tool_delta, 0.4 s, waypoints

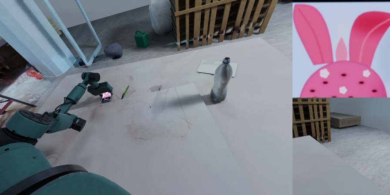R 512 332 -40, 58 -2 82, 82 1 -58, 86. L -492 662 711, -3 95 31, 100 0 10, 78. Base. Head 37 52. Camera 647, -17 72 67, 97 23 0

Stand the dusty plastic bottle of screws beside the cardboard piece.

R500500500500500500500 L500500500500499500508 B500500500 E499499
